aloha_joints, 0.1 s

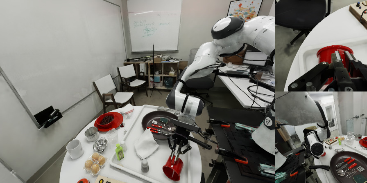R joints -69 67 45 -139 59 168 10, 391 88 115, 26 79 -56, 95 -31 0, 13. Camera 418 462 681, 30 -84 -45, -95 -30 -9
[-1.206, 1.167, 0.781, -2.430, 1.037, 2.932, 0.166, 0.14]

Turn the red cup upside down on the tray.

[-1.204, 1.161, 0.788, -2.433, 1.041, 2.934, 0.173, 0.00]
